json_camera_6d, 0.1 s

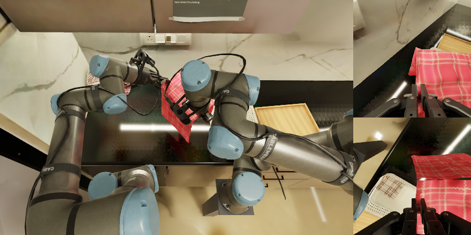R 92 -14 765, 13 30 94, -62 -72 32, 9. L -48 -163 850, 69 1 72, 54 65 -53, 9. Camera 996, 1 -50 -86
{"right": {"position": [0.092, -0.014, 0.765], "rotation": [-0.777, 0.623, -0.091, -0.615, -0.722, 0.318], "gripper": 0.009}, "left": {"position": [-0.048, -0.163, 0.850], "rotation": [0.480, -0.758, -0.442, 0.544, 0.652, -0.528], "gripper": 0.009}}

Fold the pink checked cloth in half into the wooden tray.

{"right": {"position": [0.108, -0.019, 0.759], "rotation": [-0.758, 0.646, -0.093, -0.638, -0.704, 0.311], "gripper": 0.000}, "left": {"position": [-0.038, -0.163, 0.845], "rotation": [0.450, -0.774, -0.446, 0.565, 0.633, -0.529], "gripper": 0.000}}
